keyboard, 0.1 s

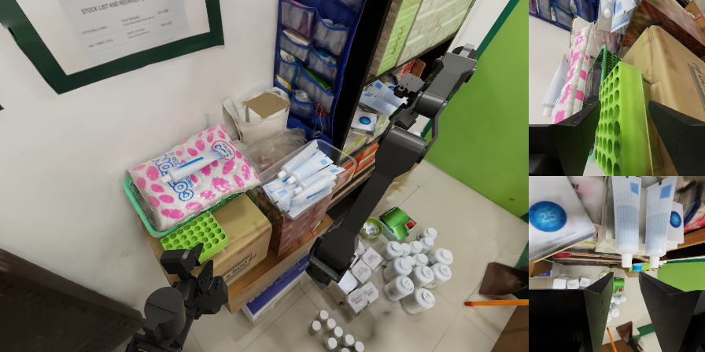R 447 507 654, 2 83 55, 70 -40 59, 29. L -141 585 215, 16 32 94, 27 90 -35, 56. Camera 663, 0 79 61, 100 0 0

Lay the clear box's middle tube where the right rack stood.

L> d3 r3 s4 k1 x1
